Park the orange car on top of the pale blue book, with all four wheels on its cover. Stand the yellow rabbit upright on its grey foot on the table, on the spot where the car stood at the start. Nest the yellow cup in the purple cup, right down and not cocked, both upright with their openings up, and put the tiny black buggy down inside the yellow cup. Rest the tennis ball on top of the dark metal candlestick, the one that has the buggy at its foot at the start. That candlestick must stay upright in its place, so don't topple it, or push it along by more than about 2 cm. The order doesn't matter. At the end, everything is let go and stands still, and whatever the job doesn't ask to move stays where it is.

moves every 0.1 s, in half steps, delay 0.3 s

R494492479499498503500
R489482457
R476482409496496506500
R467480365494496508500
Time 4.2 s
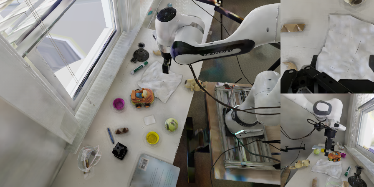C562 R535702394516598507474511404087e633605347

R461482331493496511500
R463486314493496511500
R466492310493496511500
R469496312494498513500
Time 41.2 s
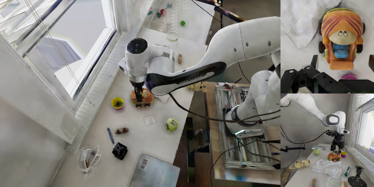C562 R496713360500600501507501400087e610609346

R504512499
R503502497
R503500497
R504500499498496501460
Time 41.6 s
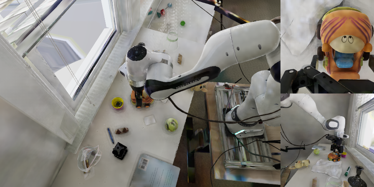C562 R496719360501600501507501400087e607610346

R504500499498496501460
R504500499498498501460
R503498497498500501460
R503498497498500501460
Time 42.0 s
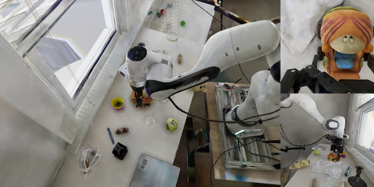C562 R496719360500600501509501400079e607610346

R503498497498500501460
R503498497498500501460
hold
hold
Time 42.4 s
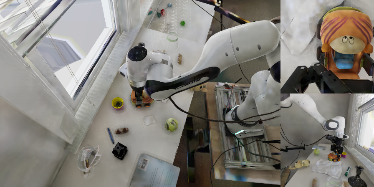C562 R496720360500600501510501400065e607610346

hold
hold
hold
hold
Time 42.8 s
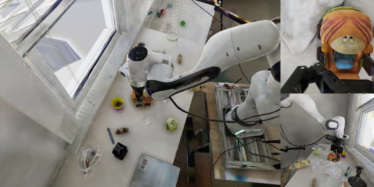C562 R497720360500600501510501400065e608610346

hold
hold
hold
hold
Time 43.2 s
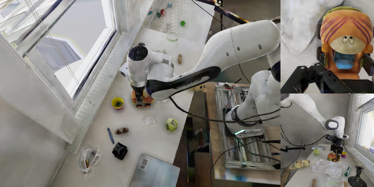C562 R497720360500600500510500400065e608610346

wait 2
R499474498
R500448494
R504426452
R511410413
R518430362
R521454329
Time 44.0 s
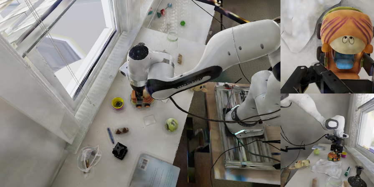C562 R496716358499600500510500401065e610609345

R524478313502504495490
R529496313502506495490
R531504319504506494490
R529504326504506494490
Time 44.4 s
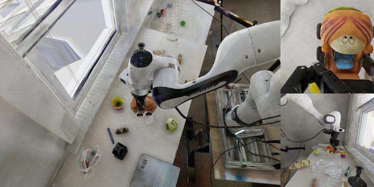C562 R498706335498600499512499401065e615608342

R527502327505506496490
R521502327505506496490
R514504325505506496490
R507506323505506496490
